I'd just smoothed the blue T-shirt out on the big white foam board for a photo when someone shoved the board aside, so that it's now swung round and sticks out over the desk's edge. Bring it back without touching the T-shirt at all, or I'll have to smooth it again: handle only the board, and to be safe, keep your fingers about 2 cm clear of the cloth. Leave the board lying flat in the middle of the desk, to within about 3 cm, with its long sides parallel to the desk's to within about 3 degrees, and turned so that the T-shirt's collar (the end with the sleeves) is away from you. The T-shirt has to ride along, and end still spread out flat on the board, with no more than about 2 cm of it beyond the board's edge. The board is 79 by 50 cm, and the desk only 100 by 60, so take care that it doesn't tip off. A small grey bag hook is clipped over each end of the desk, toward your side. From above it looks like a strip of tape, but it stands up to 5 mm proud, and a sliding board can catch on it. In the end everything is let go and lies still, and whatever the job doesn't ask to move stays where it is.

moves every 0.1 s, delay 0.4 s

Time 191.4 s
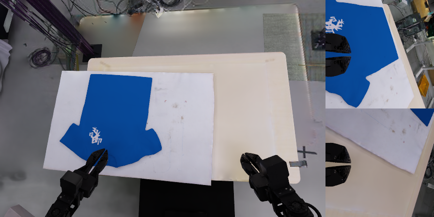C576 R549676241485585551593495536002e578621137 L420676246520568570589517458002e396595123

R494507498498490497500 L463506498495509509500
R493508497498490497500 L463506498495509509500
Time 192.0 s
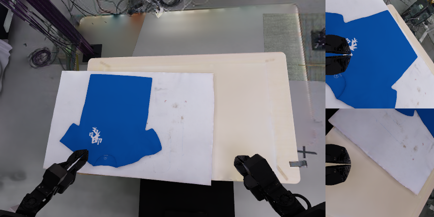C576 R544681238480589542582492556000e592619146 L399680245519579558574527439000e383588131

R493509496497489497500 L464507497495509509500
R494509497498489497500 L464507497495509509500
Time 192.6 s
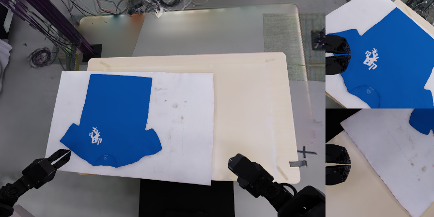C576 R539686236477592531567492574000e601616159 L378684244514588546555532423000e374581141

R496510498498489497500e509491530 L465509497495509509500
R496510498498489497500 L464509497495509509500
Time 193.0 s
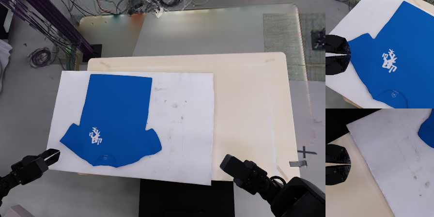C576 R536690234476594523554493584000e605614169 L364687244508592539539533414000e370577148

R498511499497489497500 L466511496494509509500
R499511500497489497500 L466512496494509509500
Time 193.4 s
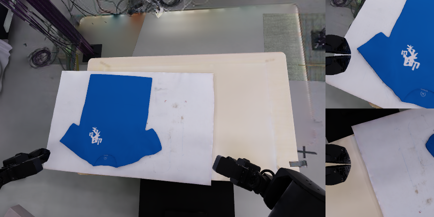C576 R534694233477596516541495591000e607611179 L350690243501595532524531408000e366575156

R500507500499494498500 L481510498497506505500
R502506501499495498500 L484510497496505504500
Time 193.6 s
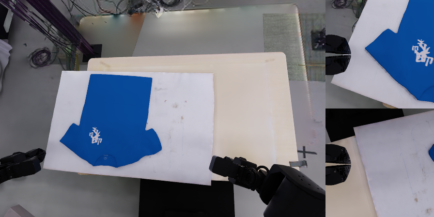C576 R533697232477597512533496594000e608610184 L344692243497596529515529405000e365574161

R500507499498494498500 L483512499497505505500
R499507501499494498500 L482512499497505506500
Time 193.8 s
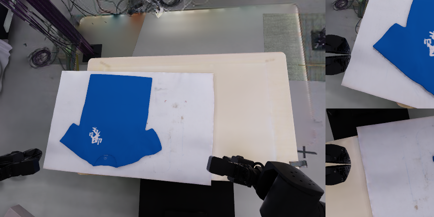C576 R533699232478597508526497597000e607609188 L337695243492596526508526404000e364573167

R498504501500496499500 L489508497497504504500
R499504500499496499500 L490507496497503503500
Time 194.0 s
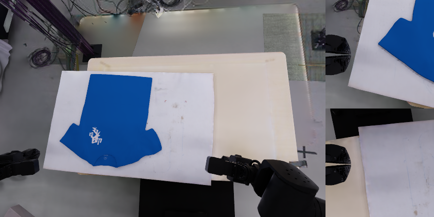C576 R533700232479598506521498598000e607608191 L333698242490597524503524403000e364572172

R499504500499496499500 L491507497498503503500
R499503501500497499500 L491506497497504503500
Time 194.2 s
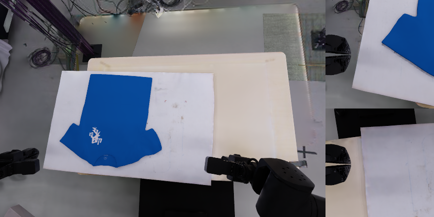C576 R533702232481598504517499598000e607607193 L330700243488596523499523403000e363571178

R499502500 L493505497498502502500
R498502500499498500500 L493504498498502502500
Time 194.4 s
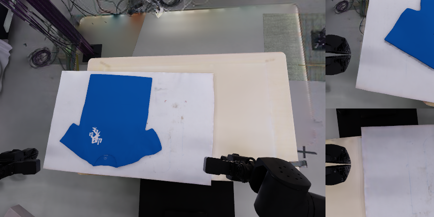C576 R533702232481598503514499599000e607607195 L328701243486596522496522402000e364570183

R499502500e499497508 L494504497498502502500
R499502501500498499500 L495504499
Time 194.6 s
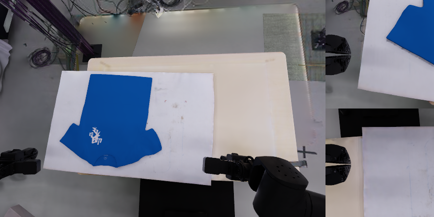C576 R533703232482598502512500599000e606607196 L327703242484596521494521402000e364569187

R500502501 L496504499499502502500
R500502500500498499500 L496503499
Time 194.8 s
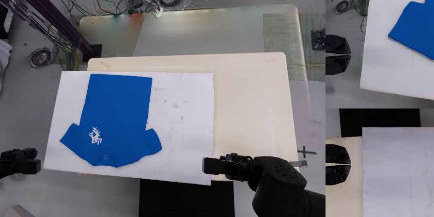C576 R533704232482598502511500599000e606607197 L325703242483596521492519402000e365569190

L497502500
hold
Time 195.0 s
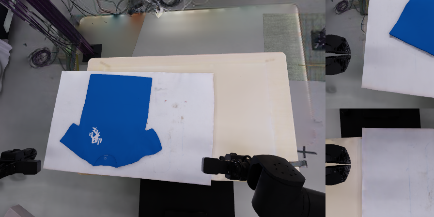C576 R532704231482598501510501600000e606606198 L324704242483596520491518402000e365569192

hold
hold
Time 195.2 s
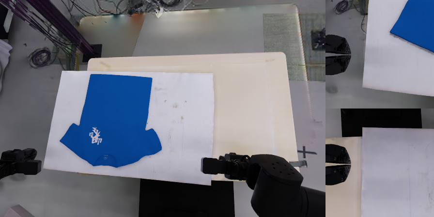C576 R532704232483599501508501600000e606606199 L323705242482596519489518402000e366569194

hold
hold
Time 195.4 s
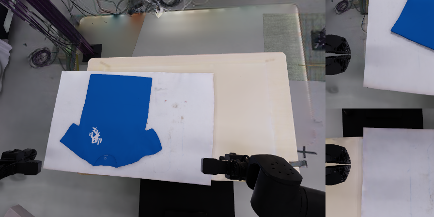C576 R533704231483599501508501600000e606606199 L323705242481596519489517402000e366569195

hold
hold
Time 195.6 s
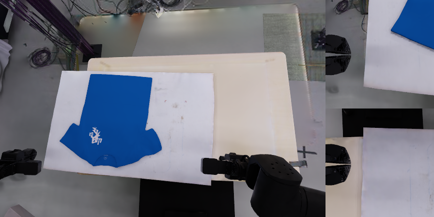C576 R532705231483599501508501600000e605606199 L323705242481596519489517402000e366570196

hold
R498511498 L499511497
R497523495 L498522494
R499526493 L499527492
R501523496 L499527494
R498517499 L502521497
R495513499 L505516496
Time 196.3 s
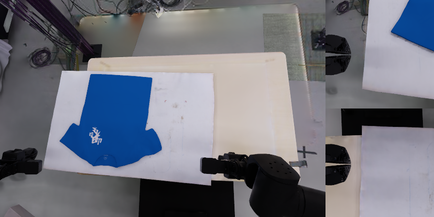C576 R532707232483599501507500600000e605607199 L323708242482596521490519402000e367571198

R490506499 L510508497
R488502500 L513503498
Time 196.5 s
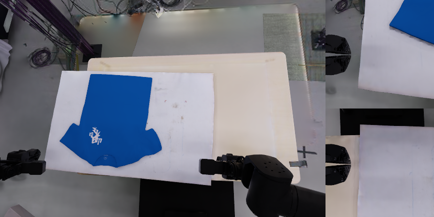C576 R531712231483599501507501600000e603609198 L322713241482596520490519402000e370576203

R488500500 L515501500
R489500499 L516501501
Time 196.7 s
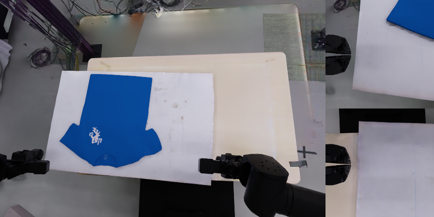C576 R531715231483599501508501600000e602610198 L323717241481596520489518402000e371580205

R492499494499502501500 L517501506499502498500
R494498489499503502500 L519502511499504498500
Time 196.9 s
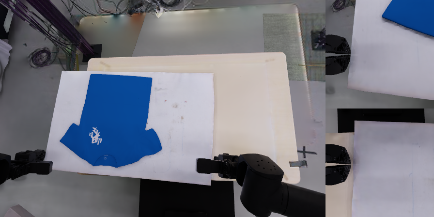C576 R528716230483599500507501600000e600612199 L325718240481596519489518402000e372580205

R498498480498504501500 L522503519500506498500
R500499474498505501500 L524503524500507498500
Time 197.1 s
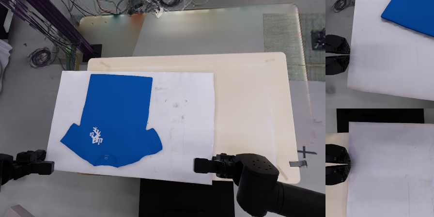C576 R527717231484599500508501600000e598613199 L326718240479596520489518402000e371578205

R501498472498506502500 L527504529500508498500
R502498469498507502500 L529504532500509498500
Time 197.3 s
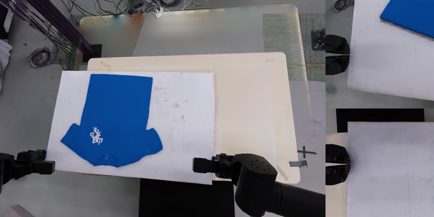C576 R527717230485599501510501599000e598614199 L327718241479596519488517402000e371578205

R502498468498507502500 L532503534500510498500
R501498469498508503500 L533503535500510498500
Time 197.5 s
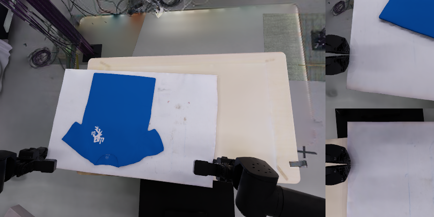C576 R528717226485599500514502599000e599614196 L328717244479596520484517403000e372578207

R500499471498508504500 L533504534501509498500
R499500472498507504500 L534504533501509498500
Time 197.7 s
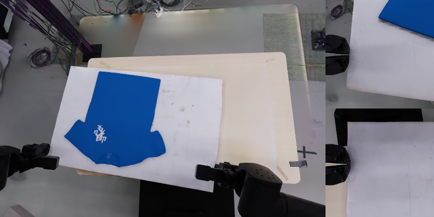C576 R530717221485599500518502598000e600615191 L331718249479595521479517404000e373578209

R498501473498507504500 L534504531500510498500
R498502471498507505500 L536504531500510498500
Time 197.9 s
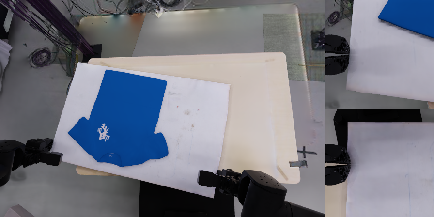C576 R531717215485599500524503597000e602615186 L334717255480595522473516405000e375578212

R497501470498507505500 L537504530500509497500
R496498473499507505500 L537504528500509498500
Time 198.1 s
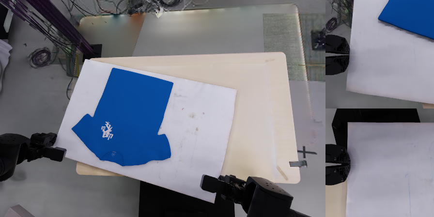C576 R532717210484599501529504595000e603615180 L338717262480595524467517407000e377579215

R494496487500504504500 L527505516500506498500
R494496490501504504500 L525505513499505498500
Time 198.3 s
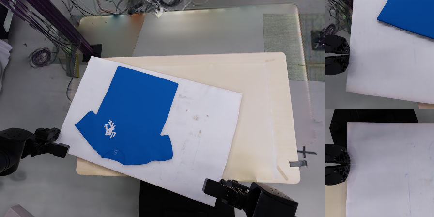C576 R533718206482598502534505594000e604614175 L342717268481595526462517409000e379579218

R494496492502505505500 L525505513499505498500
R494496489501504504500 L528504515500506498500
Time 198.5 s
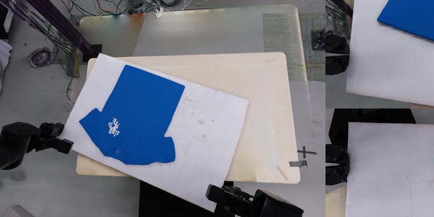C576 R534718200480598501539507592000e606613169 L347717274482594528457518412000e381580220

R494497494500502503500 L522505507499504497500
R493496496500502503500 L520505505499503497500
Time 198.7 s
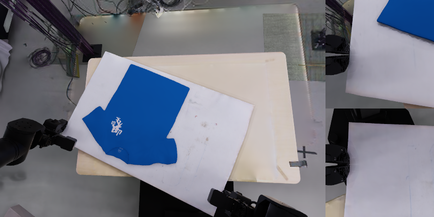C576 R534718197479598502541507591000e607612166 L350717277482594529454518413000e383580222

R493496498501503504500 L520504506499503498500
R494496498502502504500 L520504505499504498500
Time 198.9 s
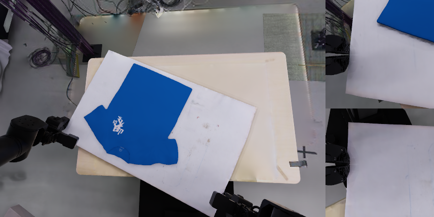C576 R534718195477597503544507589000e608610163 L353717281483594530451518415000e384581224

R494497499502502503500 L519504504499503498500
R493497500501502502500 L517504503499503498500
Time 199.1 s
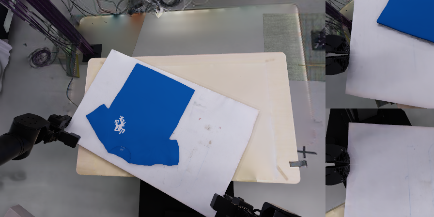C576 R534718193476597503545508589000e608609162 L354717282484594530450518416000e385581225

R493496501501502503500 L516504503500503498500
R492496501501501503500 L515504503500502498500
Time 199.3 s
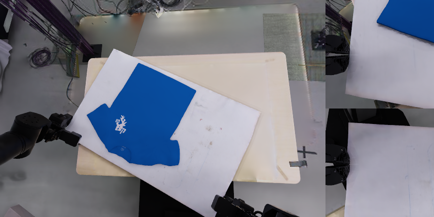C576 R534718192475597504547509588000e609609160 L356717284484594531448518416000e386581225

R493496501501501503500 L515504502
R493496502501501503500 L515505501499502498500
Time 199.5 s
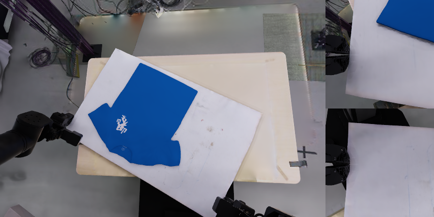C576 R534718191475597504547508588000e609608159 L357718285484594531447518417000e386581226

R493496503501501502500 L513505499498502498500
R493496504 L512504497498502498500
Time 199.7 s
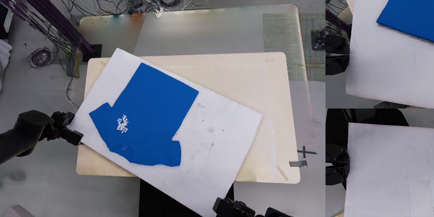C576 R534718190474597505548509587000e610607159 L358717286485594532446519418000e387582226

R493496504 L511504496
R493496504 L511504496
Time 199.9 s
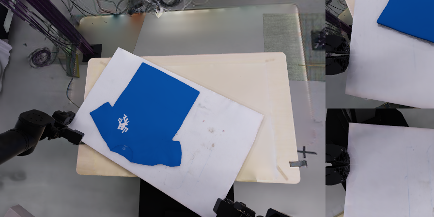C576 R534718190474596505548509587000e610607158 L359717287485593532446519418000e387582226

R492496504 L511504496
R492496504 L511504496
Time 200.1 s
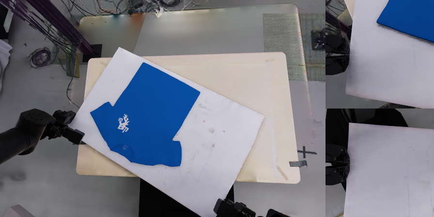C576 R534718189474596505549509587000e610607158 L359718287485594532445519418000e387582227

R492496504 L511504496
R492496504 L511504496
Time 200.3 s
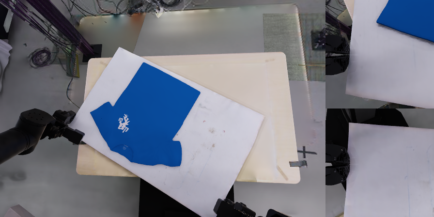C576 R535718189474596505549509587000e610607158 L359718287485594532445519419000e387582227

R499496500 L504501500
R506496497 L497498504
R511487496 L492488506
R515479496 L488478506
R509473503502496499500 L494470501500495499500
R504470509503493498500 L503467495499492497500
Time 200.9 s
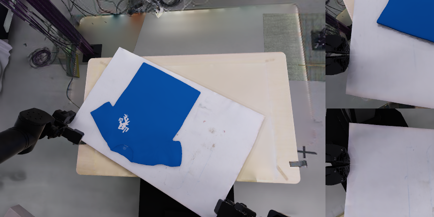C576 R535718189473596505549509587000e611605158 L359717288487594531445519419000e387582227

R501475519503491498500 L515473489499491495500
R501482526503490498500 L521480485500490495500
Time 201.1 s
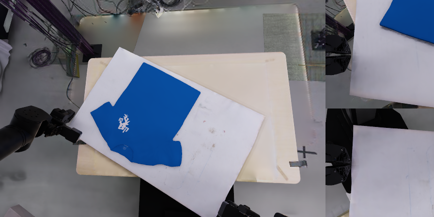C576 R537715188472596506549509587000e614602158 L358715289487594531444519419000e387581227

R502490532505490497500 L528491479499490495500
R502495531504490497500 L530496479499490495500
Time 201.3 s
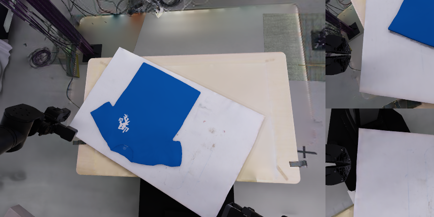C576 R539710189473596506546507588000e616598159 L357709288487595529448519417000e384575225

R502498530503490498500 L530499478498491495500
R503499531504491498500 L529499477498491496500
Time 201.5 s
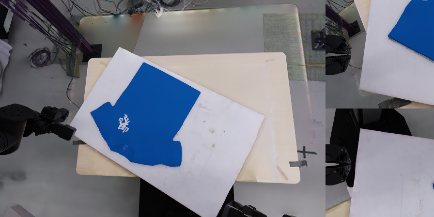C576 R539705192474596505540506591000e617598162 L360704286488595528454520413000e380569223

R504500531504491497500 L529499477499490496500
R503500529503490497500 L531500477499490495500
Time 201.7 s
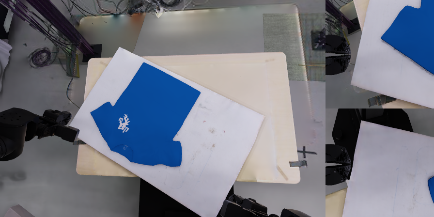C576 R540703198476597506533502594000e617599166 L365702282489596527462521410000e377566220

R502500530504490497500 L531500478498491495500
R502500530504491497500 L530499480499491495500
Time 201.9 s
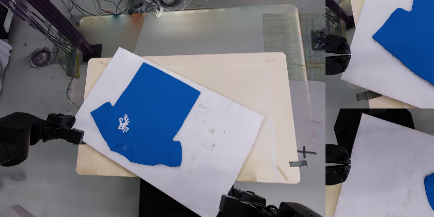C576 R540703204477597507526500596000e617599170 L371702277490596525468520407000e376565217

R502500528503491497500 L530499480499491495500
R503499528503491497500 L530499479499491495500
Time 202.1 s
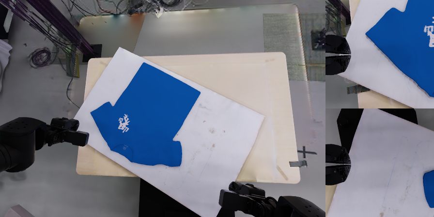C576 R541703210478597507520497598000e616600174 L376702272490597523476520405000e374564216

R503500528504490498500 L530499479499491495500
R502500529504490498500 L530500477498490496500
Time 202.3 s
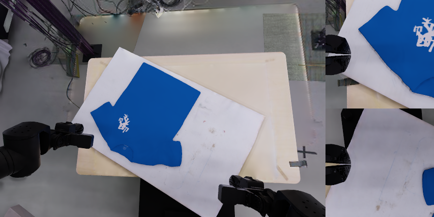C576 R542703216480598508513494599000e616600179 L382702268492597521483520403000e373564214

R505500528503491497500e496501511 L530500478498491496500
R503500528503491497500e496501511 L531500478499491495500
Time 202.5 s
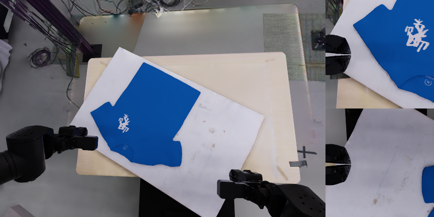C576 R542703221481598508506493600000e615600182 L387702264494598520491519402000e373564212

R503500527503491497500 L529500478499491495500
R503500528504491497500 L529500477498491495500
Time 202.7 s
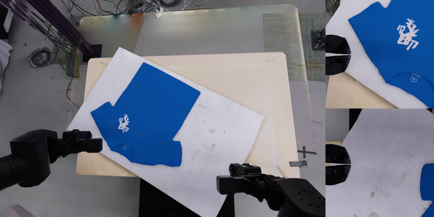C576 R543703227482598510498490599000e615600185 L393702259495598519499519402000e372565211

R503500529504491497500 L529500478499491496500
R503500527503491497500 L529500478499491496500
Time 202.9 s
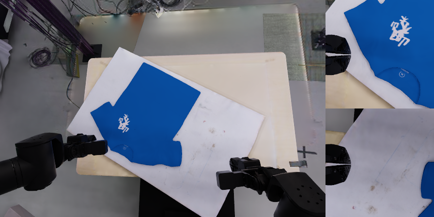C576 R543703232483598510491488599000e615599188 L399702254497598517506518402000e372566211

R503500528503491497500 L530500477498491495500
R504500528504491497500 L529499479498491496500
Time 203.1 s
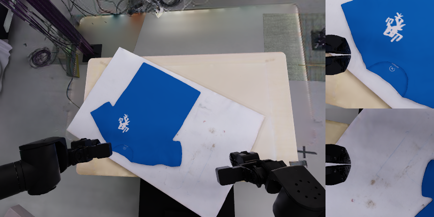C576 R544703238484598511484486598000e614599190 L404702250499599516513516402000e372567210

R504500528504491497500 L529499479499491496500
R504500527503491497500 L530500479499492495500
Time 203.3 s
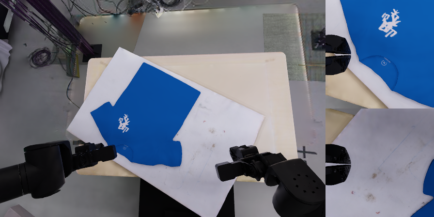C576 R545703243485598512477484596000e613599193 L410702245501599516521515403000e372568210

R503499528503491497500 L530500477498492495500
R503499529503491497500 L529500478498491496500
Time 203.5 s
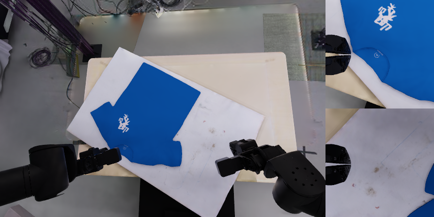C576 R545703249486598514470483594000e613599196 L415702240503599514529513405000e372570210

R503500529503491498500 L530500478499491495500
R504500529504491497500 L530500477499492495500
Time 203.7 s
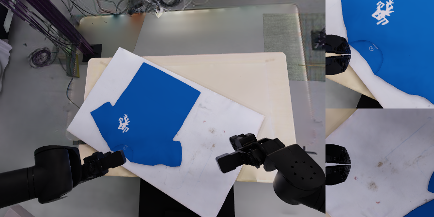C576 R546703254487598515463481591000e612598198 L421702236504599514535512407000e373571211

R505500529504492497500 L529500476498491496500
R503500528503491498500 L530500477498491495500
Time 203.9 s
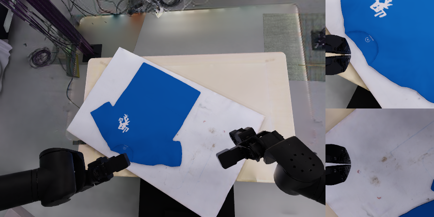C576 R546703259488598516456481588000e611598201 L426702232506599513542509410000e373573211

R504500529503491497500 L529501477498491495500
R504500530504491497500e491502511 L528501475498491496500
